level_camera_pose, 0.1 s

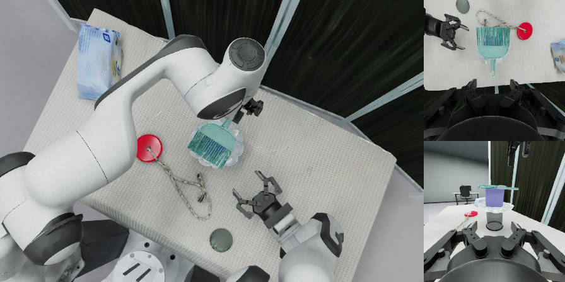R 108 1175 96, -63 11 77, 78 0 63, 85. L 64 972 294, -1 100 2, -85 -1 53, 85. Camera 1271, 0 98 19, 100 0 0
R527794274437511577578500563085 L516743323499600502415499553085

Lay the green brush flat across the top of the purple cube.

R527794274438511577578500563085 L516743323500600501415499553085
